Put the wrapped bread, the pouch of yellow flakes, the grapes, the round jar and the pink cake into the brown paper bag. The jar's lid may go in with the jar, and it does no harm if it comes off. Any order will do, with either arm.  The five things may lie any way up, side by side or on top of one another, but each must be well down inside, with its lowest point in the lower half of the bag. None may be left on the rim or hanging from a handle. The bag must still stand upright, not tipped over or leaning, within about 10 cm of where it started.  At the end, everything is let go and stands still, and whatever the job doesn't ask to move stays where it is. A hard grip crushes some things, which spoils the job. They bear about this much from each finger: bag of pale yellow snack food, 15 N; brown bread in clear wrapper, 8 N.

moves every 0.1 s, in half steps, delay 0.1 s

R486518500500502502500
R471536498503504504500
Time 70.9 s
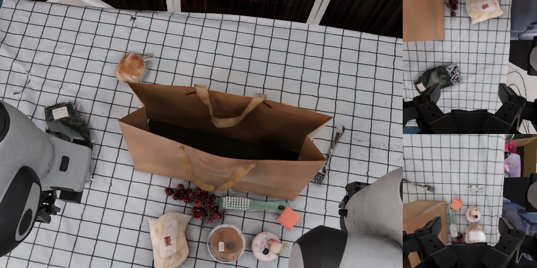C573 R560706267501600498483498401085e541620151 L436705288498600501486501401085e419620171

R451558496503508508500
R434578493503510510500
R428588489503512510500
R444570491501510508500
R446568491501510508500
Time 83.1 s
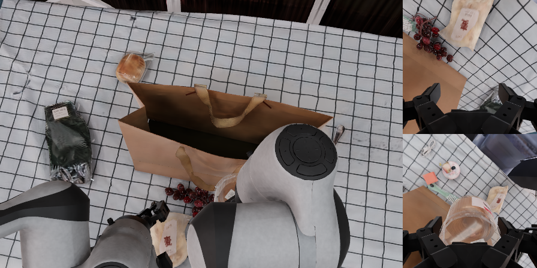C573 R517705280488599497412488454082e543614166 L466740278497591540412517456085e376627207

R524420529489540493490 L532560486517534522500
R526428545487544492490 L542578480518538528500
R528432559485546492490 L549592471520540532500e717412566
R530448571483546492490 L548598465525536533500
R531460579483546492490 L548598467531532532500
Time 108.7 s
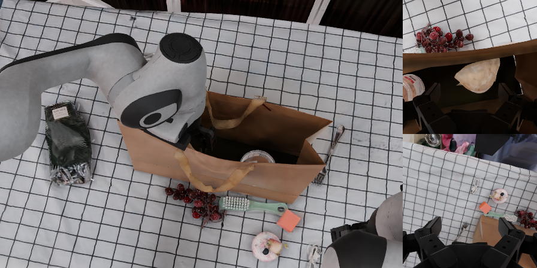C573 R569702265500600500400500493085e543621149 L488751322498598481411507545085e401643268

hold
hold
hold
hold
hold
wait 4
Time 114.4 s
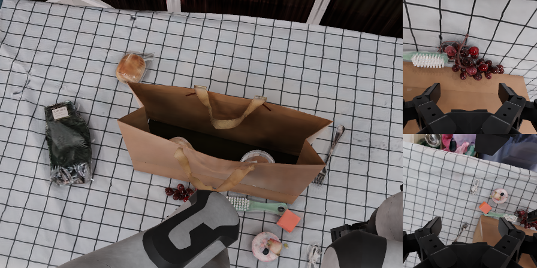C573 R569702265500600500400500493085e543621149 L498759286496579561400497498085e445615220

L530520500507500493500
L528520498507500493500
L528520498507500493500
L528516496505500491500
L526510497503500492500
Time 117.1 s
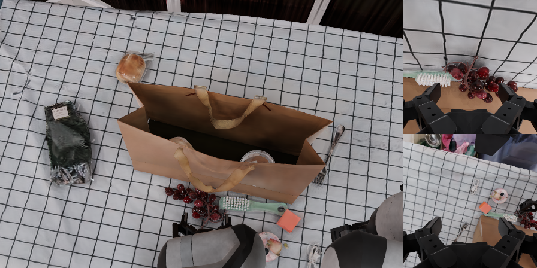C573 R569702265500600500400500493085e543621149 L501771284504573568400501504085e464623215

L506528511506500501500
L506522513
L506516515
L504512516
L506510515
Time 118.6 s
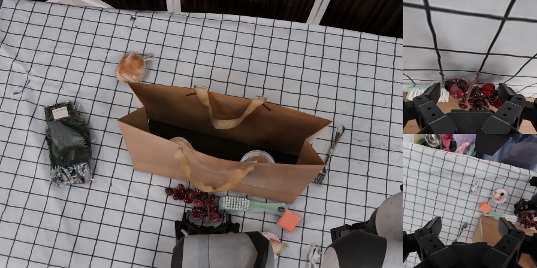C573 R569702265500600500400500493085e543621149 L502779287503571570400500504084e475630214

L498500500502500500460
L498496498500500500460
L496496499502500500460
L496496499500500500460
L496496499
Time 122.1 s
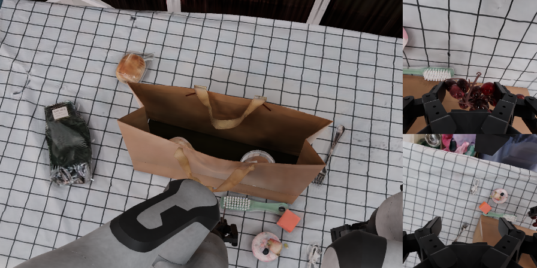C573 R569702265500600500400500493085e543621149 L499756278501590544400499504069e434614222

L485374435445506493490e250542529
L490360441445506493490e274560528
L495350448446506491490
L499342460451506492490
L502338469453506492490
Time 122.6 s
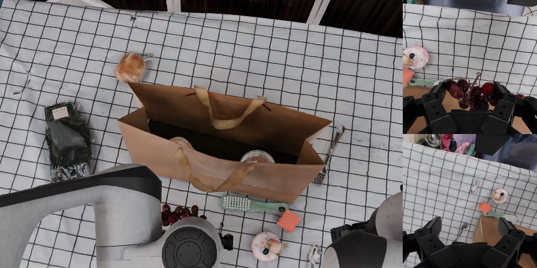C573 R569702265500600500400500493085e543621149 L496735268502599511400502506069e394620228

L507338475455506494490
L514338482455508496490
L519338489455508496490e505506526
L526344517455508498490e540486531
L534350542455508498490
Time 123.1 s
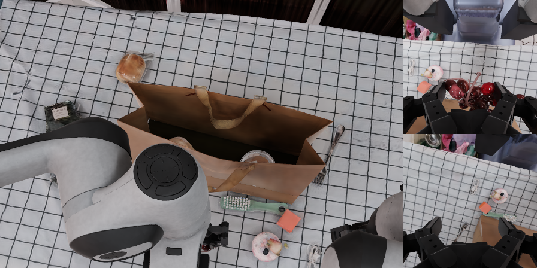C573 R569702265500600500400500493085e543621149 L493707264506598482401508507069e379630233

L539384567464508499490
L546414587472508500490
L548438590478506503490
L551458592484506504490
L551468596490504503490
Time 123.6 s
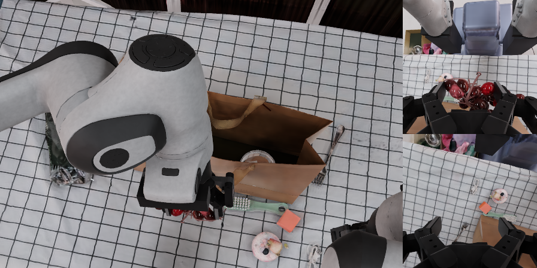C573 R569702265500600500400500493085e543621149 L496690277509591459401513509069e389629242

L551472598492504503490e635452514
L550476600494504503490e633460515
L546476601
L545474597501504504490
L540468569
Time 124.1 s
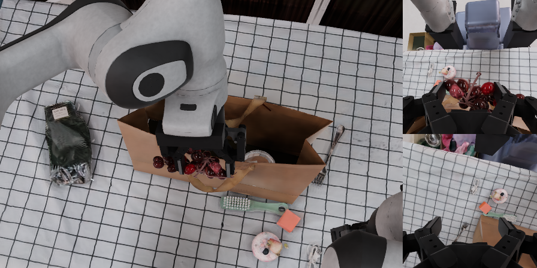C573 R569702265500600500400500493085e543621149 L501692293507588453401513510069e403626249

L538464557
L533462548502502498490
L528464547
L524466545
L523466539
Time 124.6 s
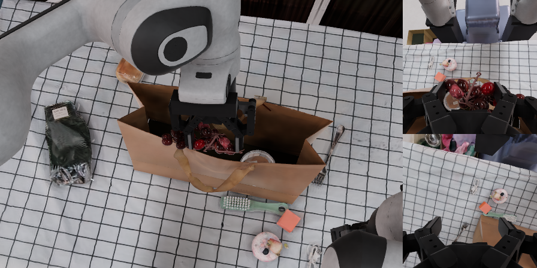C573 R569702265500600500400500493085e543621149 L504693304506588452401512510069e412628255

L523466533501504496490
L522468529501504496490
L522470529501504496490
L524472529501504494490
L524472529501504494490
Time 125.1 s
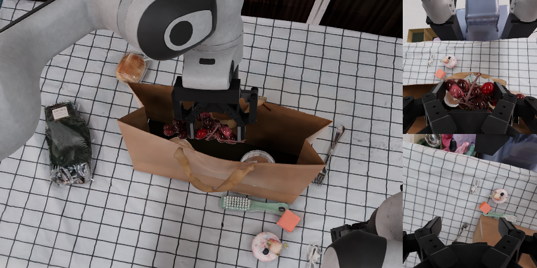C573 R569702265500600500400500493085e543621149 L505692308505587452401511510069e415629258

L521470523503504494490
L520470517503502496490
L518468514503502496490
L516468512
L516466512503502496490
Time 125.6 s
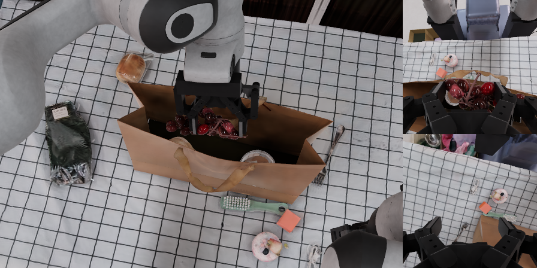C573 R569702265500600500400500493085e543621149 L506693309505587451401512511069e416631260

L518468512503502496490
L515472510
L511480507
L504492503
hold
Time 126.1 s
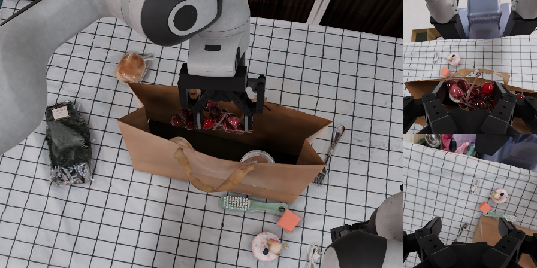C573 R569702265500600500400500493085e543621149 L508689311507588452402514511069e417631261

L496504501
L498504498
hold
hold
hold
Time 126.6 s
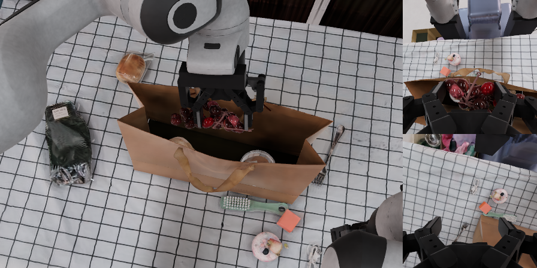C573 R569702265500600500400500493085e543621149 L508689311507587452402514512069e417632261

hold
L499516496
L499532496
L497562496496500501490
L499588496494498499490
L500580498494498497490
L502588498493498495490
L504590499493498495490
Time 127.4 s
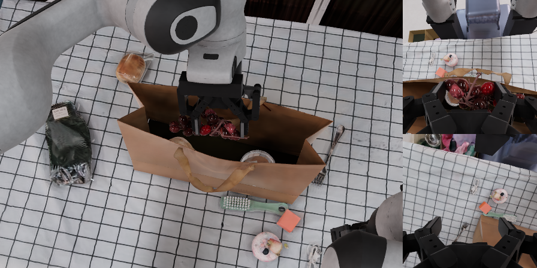C573 R569702265500600500400500493085e543621149 L507699310506586449402513512069e416634263

L504572499496498497490
L506580499
L508586499497498496490e481530525
L508570499e483524520
L512578496503496492490
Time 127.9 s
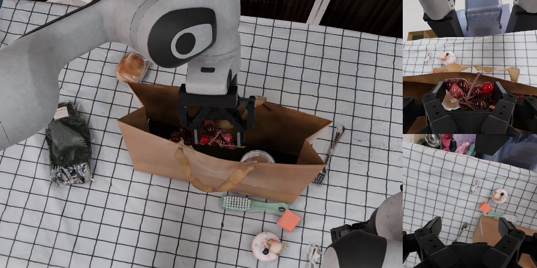C573 R569702265500600500400500493085e543621149 L507713310506584446402515511069e414638267

L516584496508494487490
L512568496509494489490
L509572493512496486490
L509578495518496485490
L506562497517496488490
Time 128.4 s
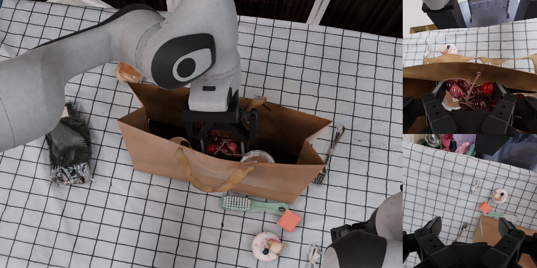C573 R569702265500600500400500493085e543621149 L511727310513586451403521511069e411642270

L505566491514496486490e465504495
L503564494514496486490
L505562495514496484490
L505558495512496486490
L503552496510496487490
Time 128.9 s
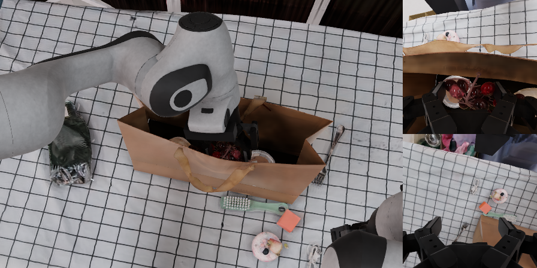C573 R569702265500600500400500493085e543621149 L513737309518589458404526513069e408643270

L501542496511494489490
L499534496509494491490
L496528499507496491490
L494524499507496493490
L496522501507496493490
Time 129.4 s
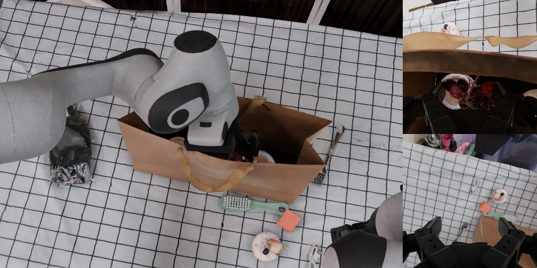C573 R569702265500600500400500493085e543621149 L515744308522590463405529514069e407645271

L496524501507496491490
L496522499505494491490
L494518499503494494490
L492512499501496494490
L492508501501496496490
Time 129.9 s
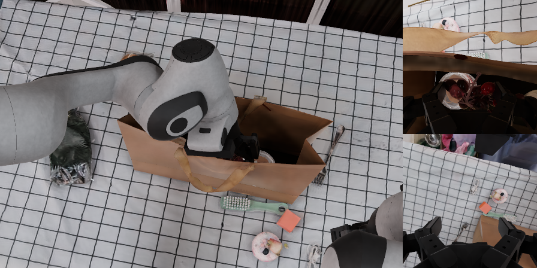C573 R569702265500600500400500493085e543621149 L515747308524591465406531515069e406645271

L492506501501496496490
L492504501501496496516
L492504501501496496516
L492504501501496496516
L492504499502498498510
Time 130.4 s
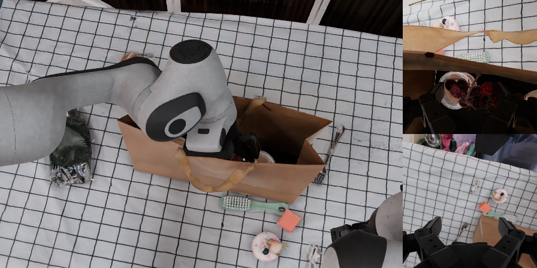C573 R569702265500600500400500493085e543621149 L515748309526590466406532514080e406645271

L496502497
hold
L504496497
L504496499
L502496502
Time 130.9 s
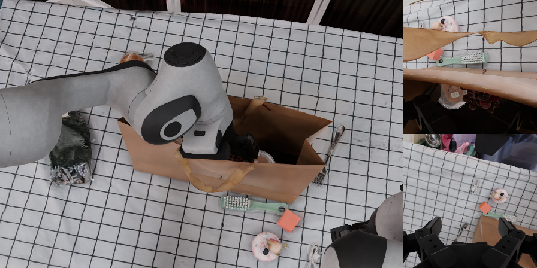C573 R569702265500600500400500493085e543621149 L515748308527590466407533514085e404645271

hold
hold
hold
hold
hold
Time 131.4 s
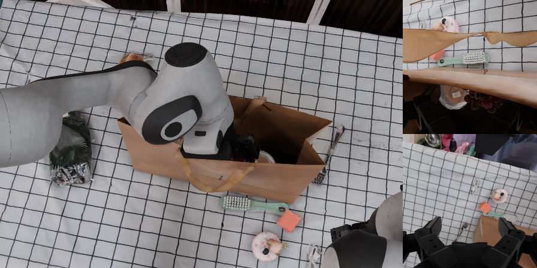C573 R569702265500600500400500493085e543621149 L515748308527590466407533514085e404645271

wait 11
L498480498
L498458498
L500418498
L500382498
L497358496
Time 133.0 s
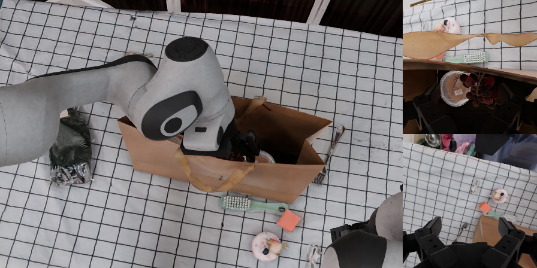C573 R569702265500600500400500493085e543621149 L515743309526590467407533515085e404644269

L495350495
L495352493
L497356490e492460457
L499358490e495466462
L501358492
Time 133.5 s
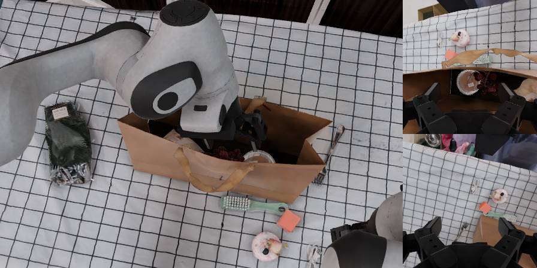C573 R569702265500600500400500493085e543621149 L514713310525591468406531515085e402636262

L489370506
L477382521498500498500
L459432540502502500500
L449474553504502501500
L441508558506506501500
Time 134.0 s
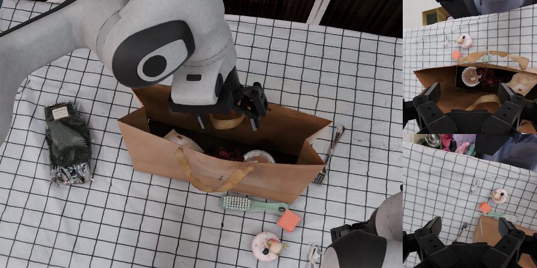C573 R569702265500600500400500493085e543621149 L511695314525592469406530514085e401634259

L455518544504508501500
L454524547506508501500
L453524553508510503500
L448524561508510503500
L460516548506510501500
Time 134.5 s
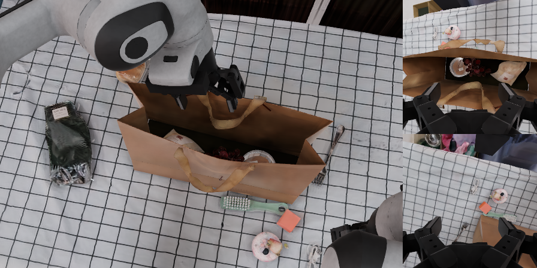C573 R569702265500600500400500493085e543621149 L500700325521594473405526517085e400634259

L460518550506510501500
L459520554506512501500
L454526561508512501500
L470520546506510499500
L470522548504510499500
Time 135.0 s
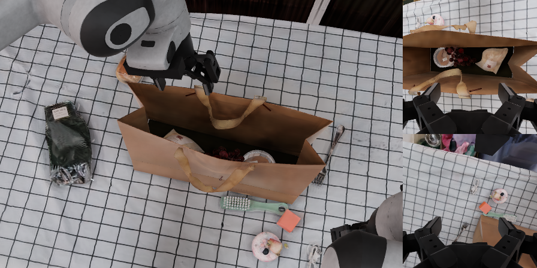C573 R569702265500600500400500493085e543621149 L490704335518596477405522520085e400635260

L471526552506512499500
L464532561506512499500
L478526547504510497500
L476532550503510496500
L477538554504512497500
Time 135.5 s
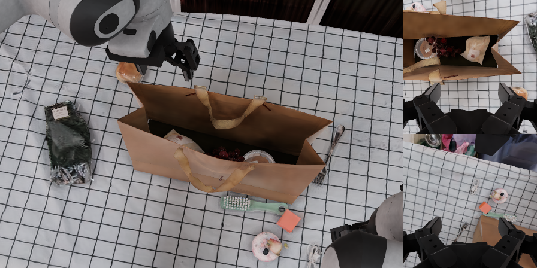C573 R569702265500600500400500493085e543621149 L481708344513597482404517523085e399637261

L470544563506514497500
L484536549503512496500
L485542550503510494500
L483548555505510495500e489546538
L478558563508512497500
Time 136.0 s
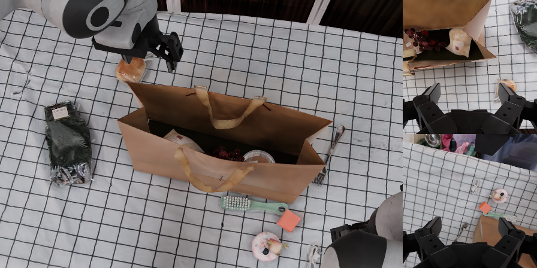C573 R569702265500600500400500493085e543621149 L472714353509598485405513527085e399640264

L492548549505510493500
L494554549505510493500
L491560552505512493500
L484568559507512495500
L494554547505512495500
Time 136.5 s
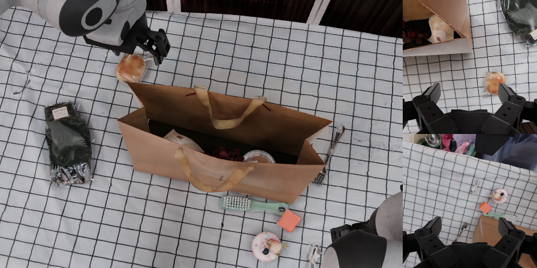C573 R569702265500600500400500493085e543621149 L464724362505599489405508531085e397646268

L496560545505510495500
L496568547507512495500
L491578552508512497500
L499564540505510495500
L498568543505510495500
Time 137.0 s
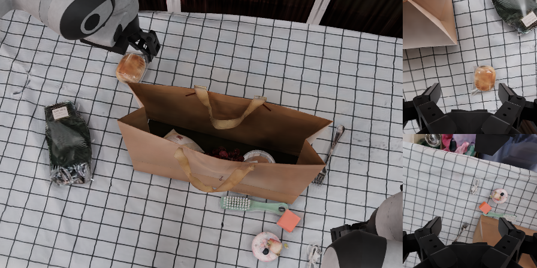C573 R569702265500600500400500493085e543621149 L458734369502600493406504534085e397650271

L496572545507512495500
L491580552508512497500
L499564540505510495500
L503570538505510495500
L507570535505510495500
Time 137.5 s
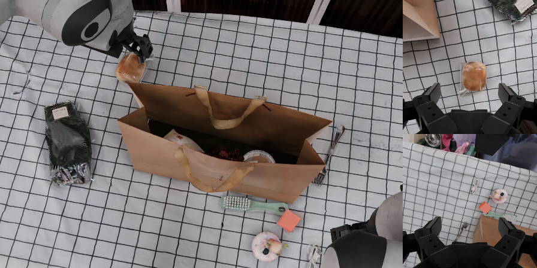C573 R569702265500600500400500493085e543621149 L453746375499600496407500536085e397656275

L506570533505510495500
L508566531503510496500
L513558524503508494500
L517550522503508494500e499546520
L519542518503508492500e498542516
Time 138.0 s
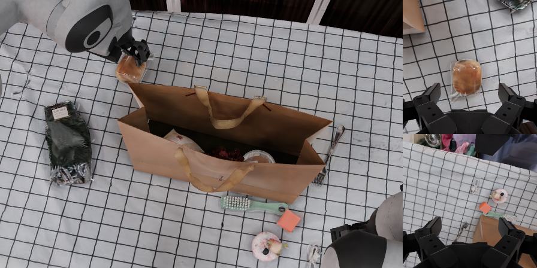C573 R569702265500600500400500493085e543621149 L450755378497600498408498538085e397661277

L520536515501506492500
L522532515501506492500
L522532515501506492500
L522532515503506492500
L522532513503506494500
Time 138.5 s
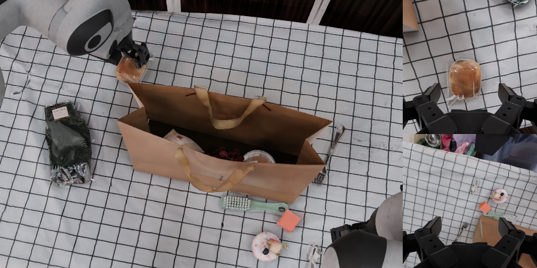C573 R569702265500600500400500493085e543621149 L450760379497600499408498539085e396664279

L522528513501506494500
L522522511501506494500
L522516511501506494500
L522514511501506494500
L520514512501506494500
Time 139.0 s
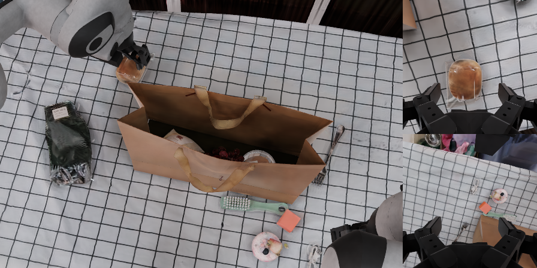C573 R569702265500600500400500493085e543621149 L450762379497600499408498539085e396665279

L519514510501506494500
L517514510501504494500
L513512506501502494500
L507506505
hold
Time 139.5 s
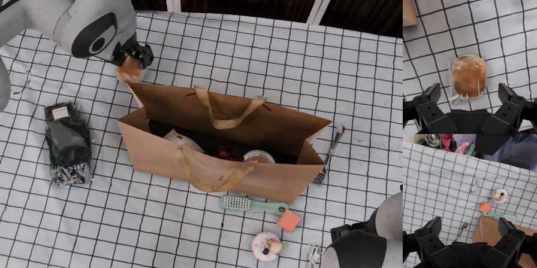C573 R569702265500600500400500493085e543621149 L452764380500600499409500541085e397667280

hold
L498494498
L500494498
L499496496
L499496496
L499496496
L499496496
L499496496
L499496496
L497498496
L497498494
L497498494
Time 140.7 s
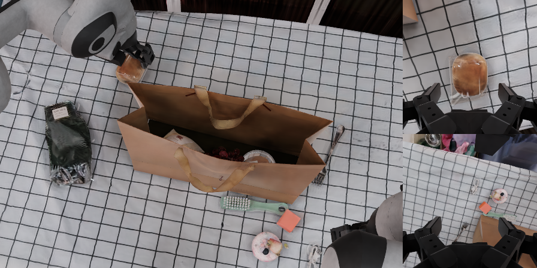C573 R569702265500600500400500493085e543621149 L453764381501600500409501541085e397668280

L497498494
L497498494
L497500494
L497500494
L497502494
L497502496
L497500496
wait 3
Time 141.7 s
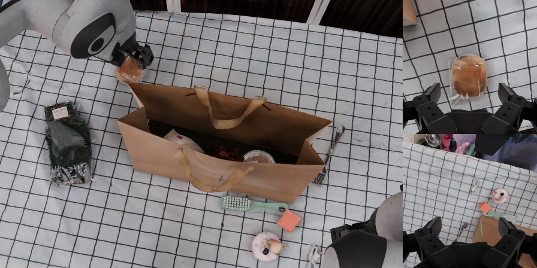C573 R569702265500600500400500493085e543621149 L452764380500600499409501541085e396667280

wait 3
L502510500
L502518500
L502536502
L501550504500498500500
L503548506
L507550509
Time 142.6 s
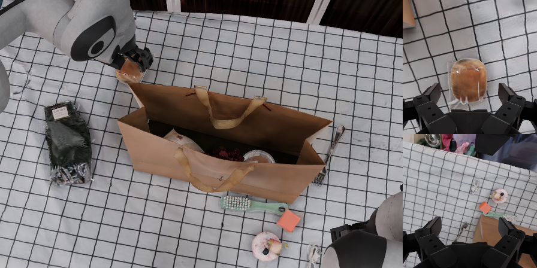C573 R569702265500600500400500493085e543621149 L451766379500600499409500540085e396667280

L512550513
L512548515
L512540515
L512536517
L512534517
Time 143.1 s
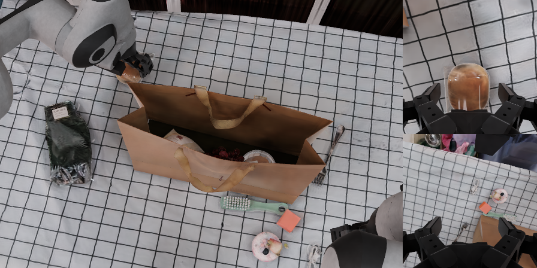C573 R569702265500600500400500493085e543621149 L451772378500600498408501540085e396670281

L511530519
L511532519
L511534519
L511532519
L511528519
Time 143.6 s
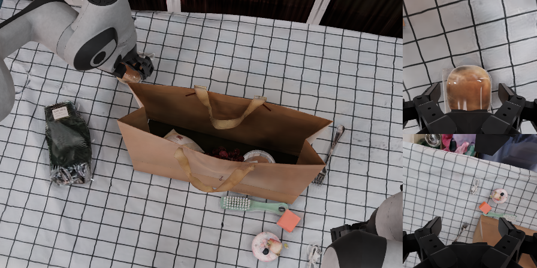C573 R569702265500600500400500493085e543621149 L451775378500600498408501540085e396671281

L511524521
L511520521
L511518521
L509516519
L506512517
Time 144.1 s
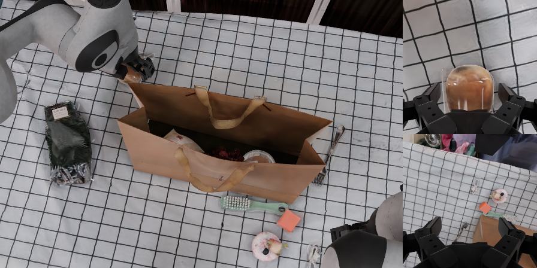C573 R569702265500600500400500493085e543621149 L452777379500600499409500540085e396672282

L504508512500498500475
L501504508500498500475
L498498502500498500477
L496496499500500500492
L496496497
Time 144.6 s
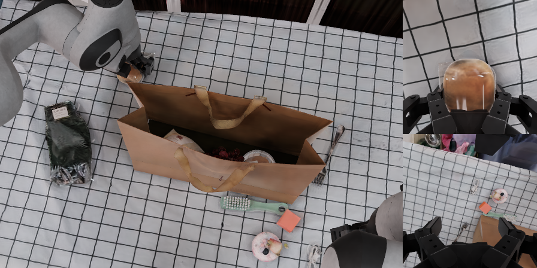C573 R569702265500600500400500493085e543621149 L453779381500600500408501539060e398675283

L497496494
L497496494
L497496494
L497496494
L497496494
L497496494
L497496494
L497496494
L497496494
L499496494
L501496494
L501496494
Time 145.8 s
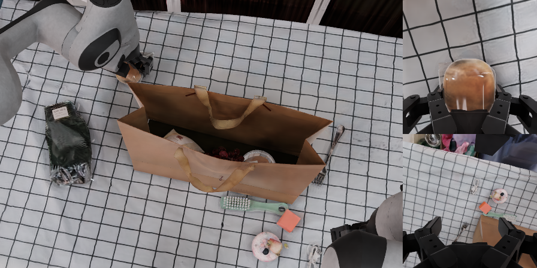C573 R569702265500600500400500493085e543621149 L452779381500600500408501539060e398675283

L501496496
hold
hold
hold
hold
